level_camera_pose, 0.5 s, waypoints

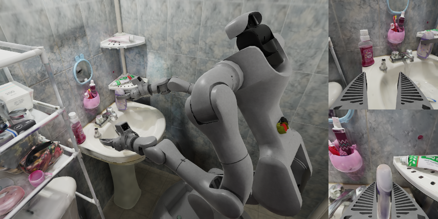R -294 664 1129, -87 38 30, 33 0 95, 37. L -283 684 760, -68 38 62, 68 1 74, 88. Base. Camera 775, 0 56 83, 100 0 0
R427666532413538530533500595037 L429671440432538562568501574088 B500500500

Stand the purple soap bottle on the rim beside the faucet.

R422670534413538530533500595027 L415682454432537563568501573076
